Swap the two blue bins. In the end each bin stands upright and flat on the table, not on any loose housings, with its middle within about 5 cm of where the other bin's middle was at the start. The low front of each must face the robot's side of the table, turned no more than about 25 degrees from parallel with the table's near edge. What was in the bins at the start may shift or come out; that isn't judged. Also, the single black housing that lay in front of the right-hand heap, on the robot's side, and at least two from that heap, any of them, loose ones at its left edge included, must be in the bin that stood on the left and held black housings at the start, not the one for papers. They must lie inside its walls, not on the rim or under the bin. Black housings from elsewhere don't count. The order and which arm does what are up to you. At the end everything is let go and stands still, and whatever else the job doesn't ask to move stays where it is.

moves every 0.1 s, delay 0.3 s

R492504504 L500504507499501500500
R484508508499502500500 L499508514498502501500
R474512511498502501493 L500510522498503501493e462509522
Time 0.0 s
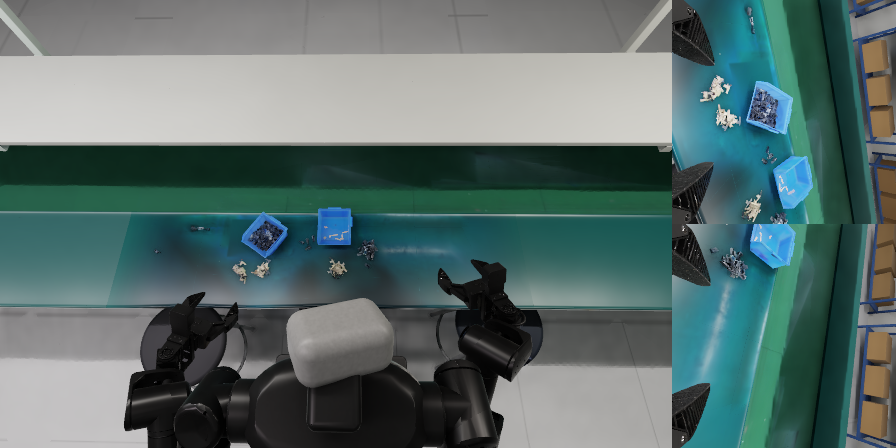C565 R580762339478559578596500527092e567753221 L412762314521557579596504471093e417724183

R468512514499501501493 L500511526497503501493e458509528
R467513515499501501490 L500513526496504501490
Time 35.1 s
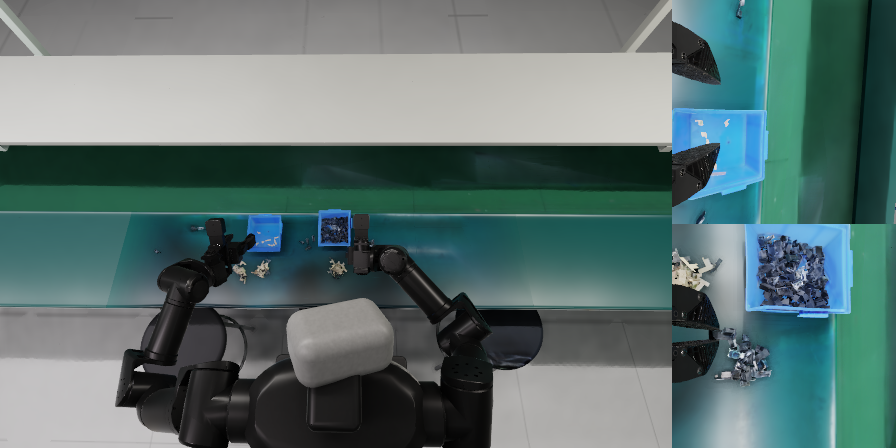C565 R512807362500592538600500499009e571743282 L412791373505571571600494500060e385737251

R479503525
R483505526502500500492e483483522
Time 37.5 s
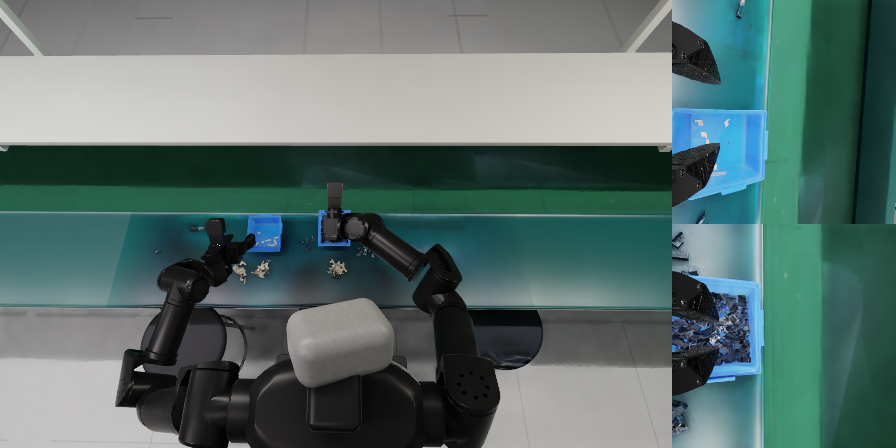C565 R494798389501589545600500499026e555722306 L412791373505571571600494500060e385737251

R528481487500499501520e531504489
R523486490500500501512
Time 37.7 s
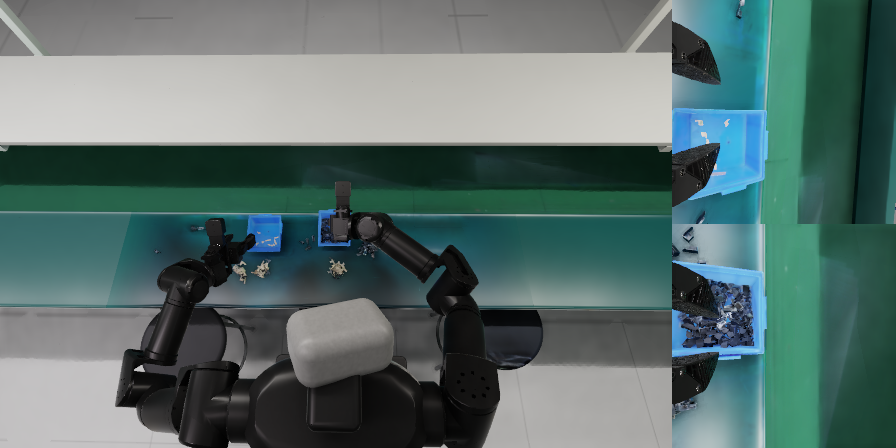C565 R501793386501589545600500499037e564723304 L412791373505571571600494500060e385737251

R512492494500500500507
R503498497
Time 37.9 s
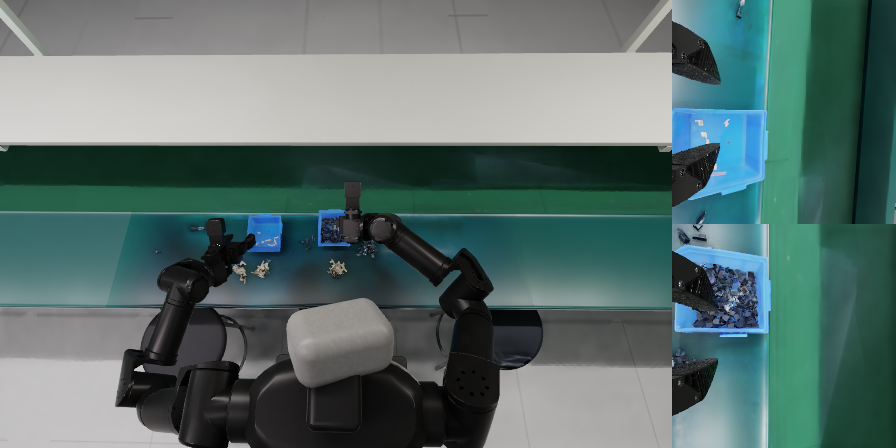C565 R508788383501589545600499499050e571723302 L412791373505571571600494500060e385737251

R499501498
hold
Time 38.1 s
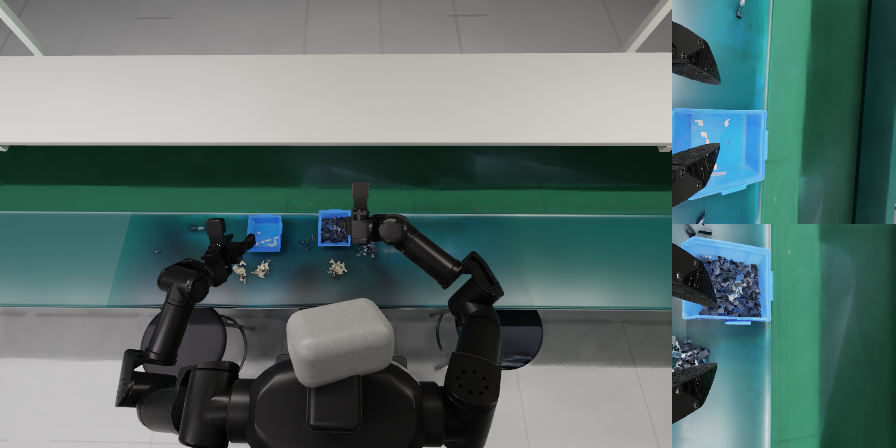C565 R512786382501589546600500499058e576724300 L412791373505571571600494500060e385737251

hold
hold
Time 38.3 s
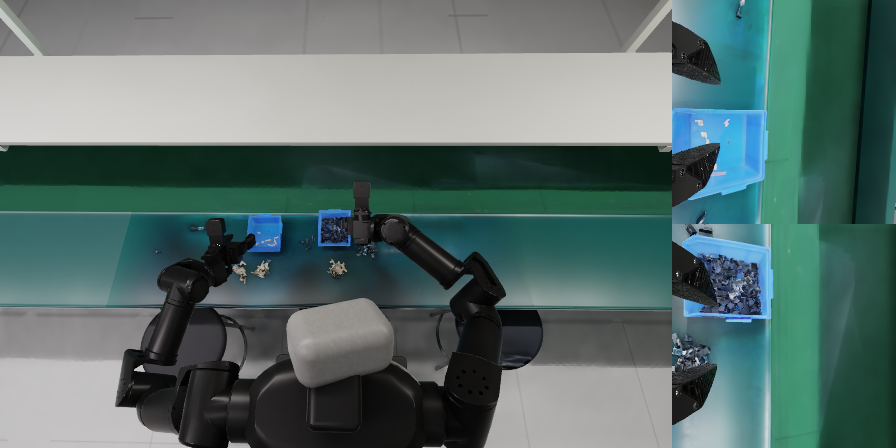C565 R512785381501589546600500499059e576724300 L412791373505571571600494500060e385737251

hold
hold
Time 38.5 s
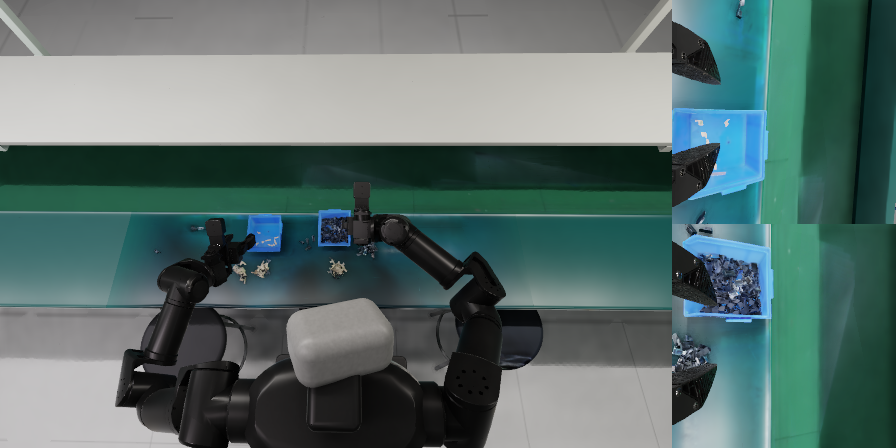C565 R512785381501589546600500499059e576724300 L412791373505571571600494500060e385737251

hold
hold
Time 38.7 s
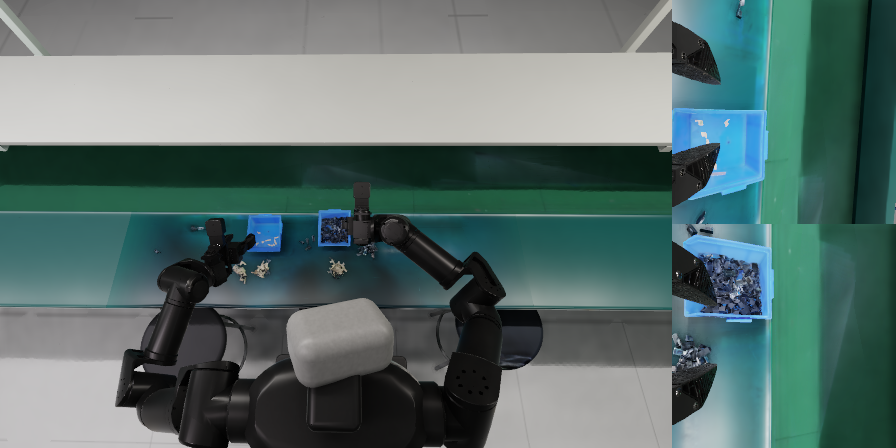C565 R512786381501589546600500499059e576724300 L412791373505571571600494500060e385737251

hold
hold
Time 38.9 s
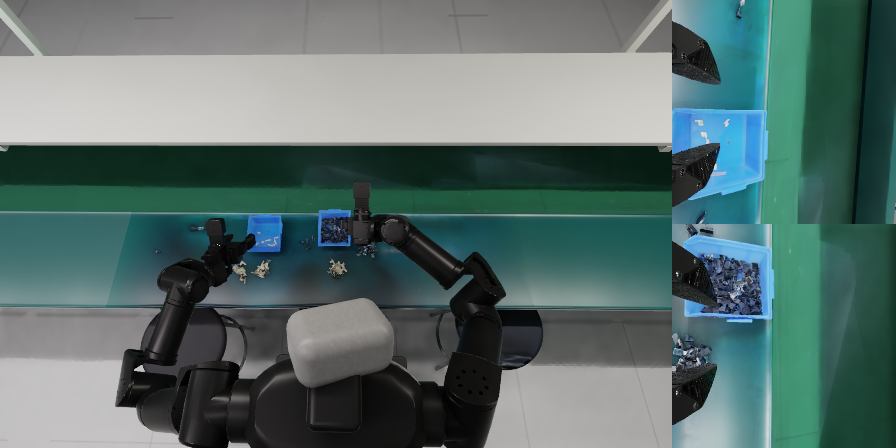C565 R512786381501589545600500499059e576724300 L412791373505571571600494500060e385737251

hold
hold
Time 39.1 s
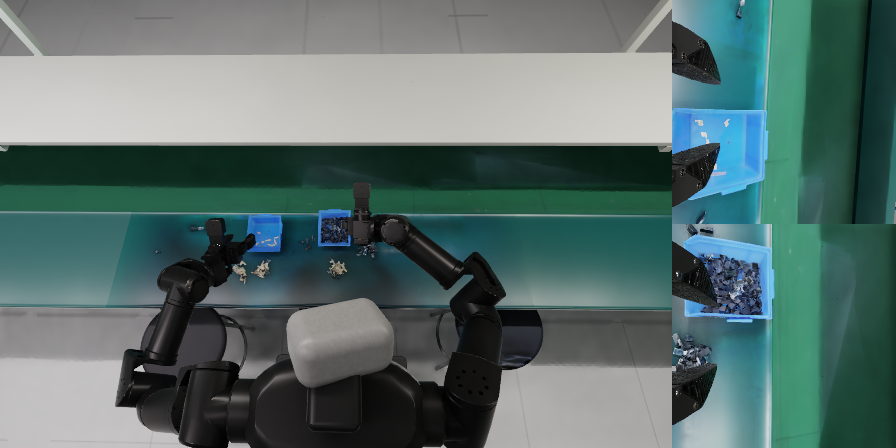C565 R512786381501589545600500499059e576724300 L412791373505571571600494500060e385737251

hold
